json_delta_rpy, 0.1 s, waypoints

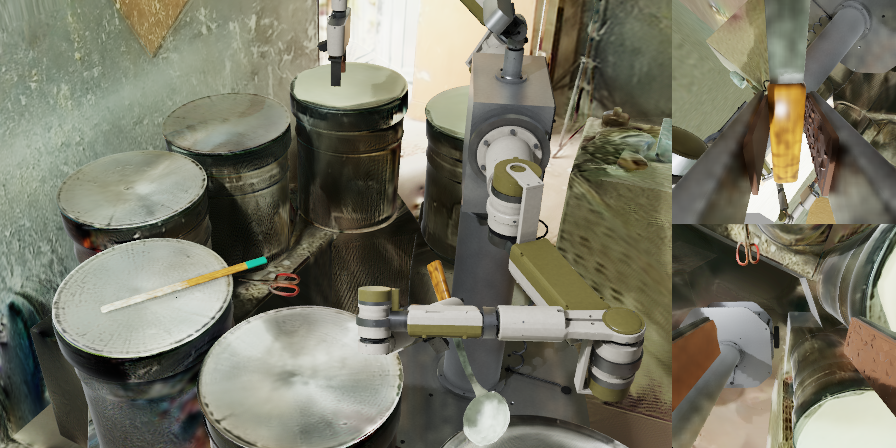R 426 -377 1093, 1 -1 -100, -1 -100 1, 84. L 107 490 1007, -39 -81 -44, 78 -4 -63, 22. Camera 163 1613 1967, 11 -82 -56, -99 -13 0

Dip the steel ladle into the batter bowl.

{"right": {"position": {"x": 0.2, "y": -0.4, "z": 0.1}, "rotation": {"roll": 0.0, "pitch": -0.1, "yaw": 0.0}}, "left": {"position": {"x": 72.3, "y": -59.0, "z": 34.7}, "rotation": {"roll": 11.5, "pitch": 2.9, "yaw": -6.9}, "grip": 0.00}}
